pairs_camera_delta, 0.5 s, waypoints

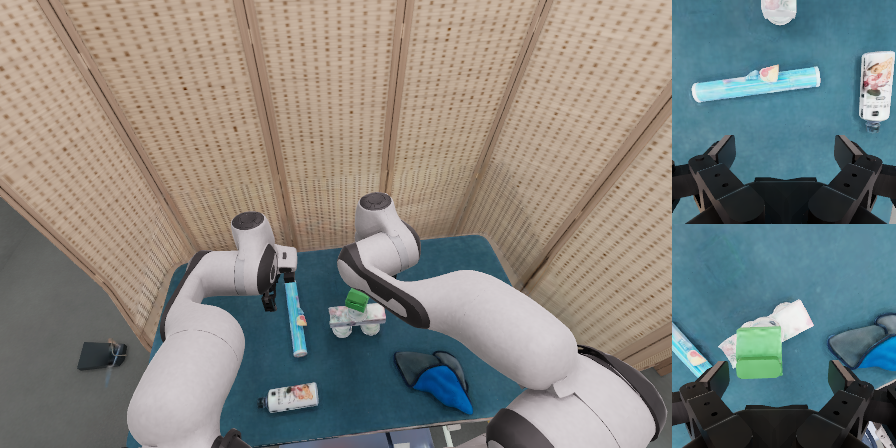R 98 163 940, 4 65 76, 91 28 -29, 85. L -182 207 940, 3 66 75, 8 75 -66, 85. Camera 1141, -3 -66 -75

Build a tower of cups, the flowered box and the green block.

R: position x=+81 y=-31 z=-21 rotation rx=-1.0 ry=-1.3 rz=-0.4 grip=+1 | L: position x=+0 y=+0 z=+0 rotation rx=+0.1 ry=+0.0 rz=+0.0
